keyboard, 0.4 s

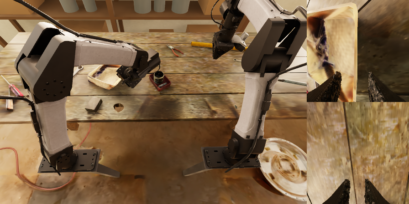R 309 417 536, 0 100 0, -8 0 -100, 18. L -140 479 445, -50 72 48, 62 69 -38, 32. Camera 555, 1 84 54, 100 -1 0

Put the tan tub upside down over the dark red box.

L> a7 f10 w8
